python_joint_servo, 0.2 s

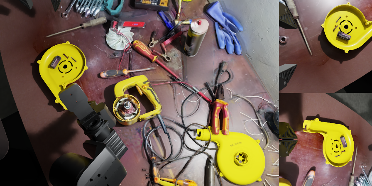R joints 0 -48 32 -149 10 54 71, 225 -41 75, -11 59 -80, 99 16 -2, 2. L joints -95 97 -105 -133 1 2 -81, 253 317 126, -10 -14 -99, -82 57 1, 79. Camera 275 -280 778, 15 27 -95, 87 -49 0
right.servo_j([-0.003, -0.845, 0.564, -2.596, 0.166, 0.950, 1.233])
right.gripper.move(0.002)
left.servo_j([-1.658, 1.685, -1.830, -2.325, 0.014, 0.042, -1.419])
left.gripper.move(0.079)

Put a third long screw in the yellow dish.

right.servo_j([-0.244, -0.664, 0.790, -2.464, 0.225, 0.988, 1.279])
right.gripper.move(0.000)
